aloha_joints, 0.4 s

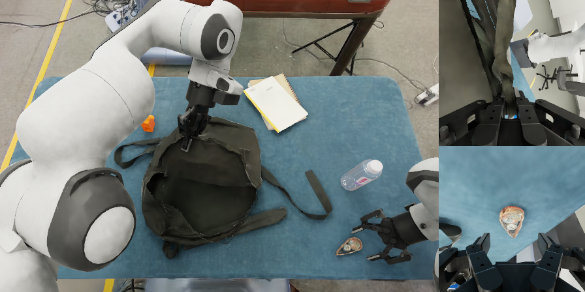R joints -5 20 -37 -140 28 114 -43, 263 -422 53, -26 59 -77, -92 -39 1, 65. L joints -3 48 -29 -64 15 56 47, 491 69 235, -73 30 -62, -48 42 77, 8. Camera 216 -19 861, 39 1 -92, 1 -100 -1
[-0.053, 0.837, -0.506, -1.121, 0.260, 0.971, 0.829, 0.10, -0.083, 0.348, -0.641, -2.445, 0.497, 1.987, -0.756, 0.77]

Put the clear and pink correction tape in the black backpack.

[-0.053, 0.837, -0.506, -1.121, 0.259, 0.971, 0.829, 0.00, -0.094, 0.397, -0.610, -2.456, 0.568, 2.051, -0.799, 0.76]
